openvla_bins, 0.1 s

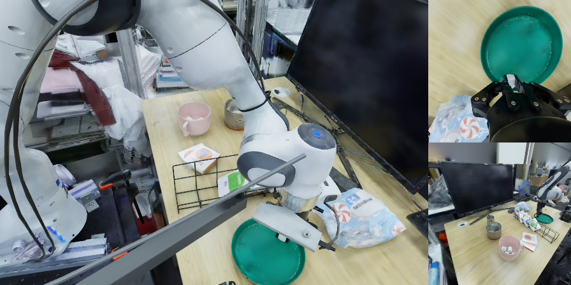R 183 244 698, -1 75 66, -83 -38 42, 23. Camera 667, 0 -75 -66

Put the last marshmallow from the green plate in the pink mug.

128 120 121 128 128 128 68
